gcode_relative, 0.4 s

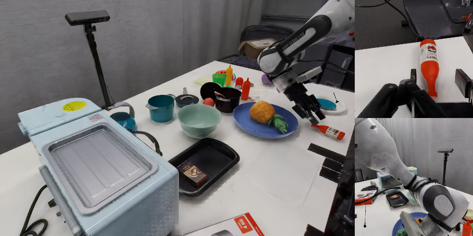R 361 -288 48, -82 13 -56, 16 99 0, 58. Camera 312 577 498, 57 -62 -54, -74 -67 -1

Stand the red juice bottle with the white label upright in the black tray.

G91 G1 X-19.5 Y2.7 Z-13.6
